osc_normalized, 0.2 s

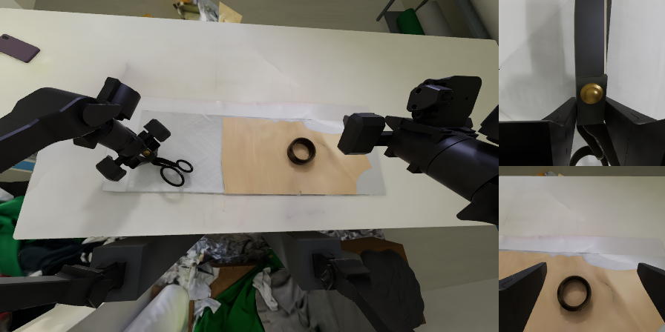R 347 -302 273, 75 3 -66, 3 -100 -2, 86. L 334 224 48, -4 0 -100, 75 -67 -3, 19. Camera 193 -45 539, 23 -7 -97, -2 -100 7

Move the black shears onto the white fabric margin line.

[0.000, 0.000, 0.000, 0.000, 0.000, 0.000, -1.00, 0.024, 0.055, -0.004, -0.010, 0.006, -0.170, 1.00]
